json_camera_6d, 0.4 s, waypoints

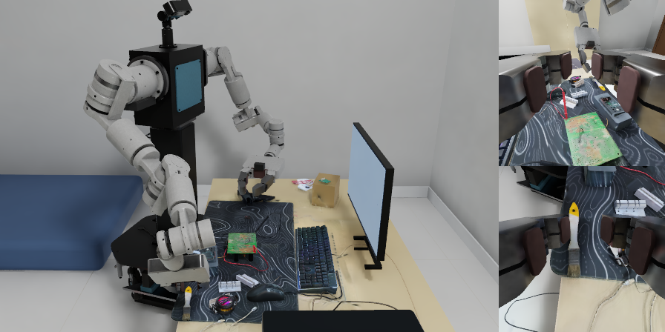R -186 385 1523, 4 45 89, 100 -7 -1, 52. L -4 94 1799, -29 42 -86, -96 -7 28, 39. Camera 962, 0 -94 -34
{"right": {"position": [-0.186, 0.385, 1.523], "rotation": [-0.057, -0.890, 0.452, 0.998, -0.068, -0.008], "gripper": 0.052}, "left": {"position": [-0.004, 0.094, 1.799], "rotation": [-0.054, -0.905, -0.421, -0.956, -0.074, 0.283], "gripper": 0.039}}

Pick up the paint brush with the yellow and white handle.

{"right": {"position": [-0.191, 0.393, 1.518], "rotation": [0.088, -0.883, 0.461, 0.995, 0.059, -0.076], "gripper": 0.051}, "left": {"position": [-0.006, 0.095, 1.799], "rotation": [-0.058, -0.905, -0.420, -0.956, -0.071, 0.285], "gripper": 0.041}}
